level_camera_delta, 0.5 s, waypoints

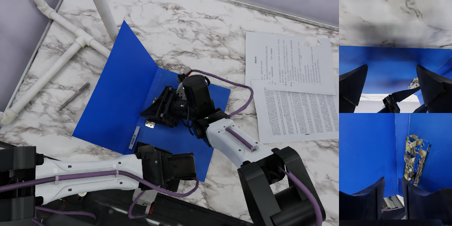R -62 711 170, -80 54 27, 50 84 -20, 34. L -20 734 54, 5 100 9, -96 2 28, 90. Camera 748, 0 97 24, 100 0 0

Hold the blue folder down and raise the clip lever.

R570473470497492480501 L487518495498501505501
